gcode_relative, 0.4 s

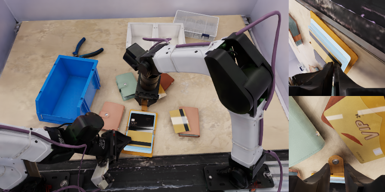R 279 -33 19, 21 5 -98, -19 -98 -9, 20. L 125 33 25, 2 -75 -66, -2 66 -75, 0. Camera -119 -15 702, 53 -2 -85, -4 -100 0

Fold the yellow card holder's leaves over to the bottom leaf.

T1 G91 G1 X-7.1 Y0.5 Z23.5 A-0.3 B-1.6 C0.0 S14.5
T2 G91 G1 X-0.4 Y0.8 Z-1.8 A1.1 B0.6 C0.5 S0.0
